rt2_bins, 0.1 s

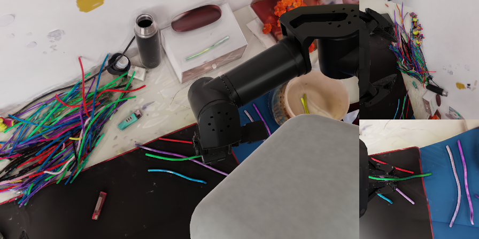R 237 -53 21, 0 0 -100, -98 21 0, 6. L 266 444 216, 74 -31 -60, -37 -93 1, 92. Camera 160 70 905, 23 -11 -97, -44 -90 0

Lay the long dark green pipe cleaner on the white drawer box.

0 129 127 133 128 128 128 252 128 128 128 128 128 128 0
